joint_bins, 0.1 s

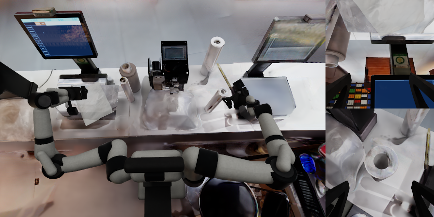R joints -73 99 -81 -101 65 13 -37, 381 -419 336, 57 34 -74, 51 -86 0, 89. L joints 28 88 77 -112 -51 -85 -28, 394 423 405, 57 0 -82, -1 100 0, 81. Camera -15 -30 1208, 35 0 -94, -2 -100 -1

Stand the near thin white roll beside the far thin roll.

132 122 128 131 129 125 132 255 128 128 128 128 128 128 128 229
